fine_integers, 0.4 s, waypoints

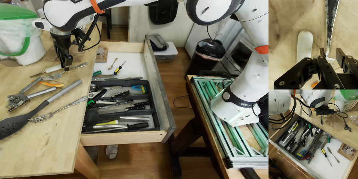R 801 -133 34, 17 14 -97, -69 73 -2, 23. Camera 499 358 457, -6 -66 -75, -100 0 7
80098,-13271,3380,-10814,27173,992,2310

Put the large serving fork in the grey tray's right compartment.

80284,-13323,1742,-10969,26912,930,2298
